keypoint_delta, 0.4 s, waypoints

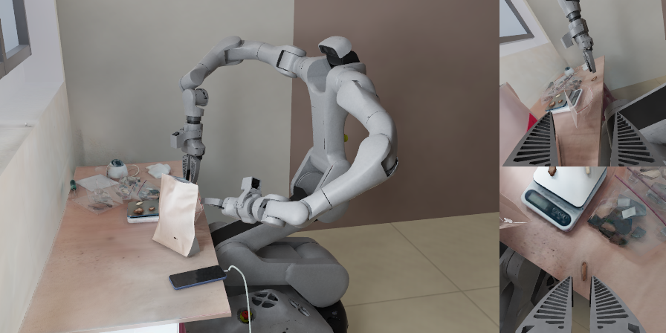R -239 771 1938, -8 99 -9, -70 1 72, 31. L -106 716 1580, -54 32 78, 81 46 37, 103. Base. Camera 834, 0 34 94, 100 0 0

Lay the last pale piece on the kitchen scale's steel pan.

R499506506499502508505501502 L500500500504502502497498499 B500500500
